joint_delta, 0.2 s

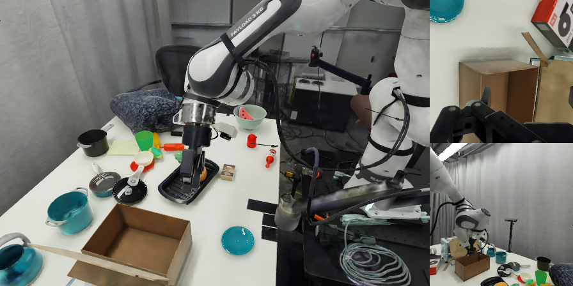R joints 16 11 1 -124 52 130 -24, 518 278 224, -6 61 -79, -5 79 62, 87. Camera 352 686 686, 20 -79 -58, -97 -25 0

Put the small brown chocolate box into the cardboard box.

R496459480450428530521500
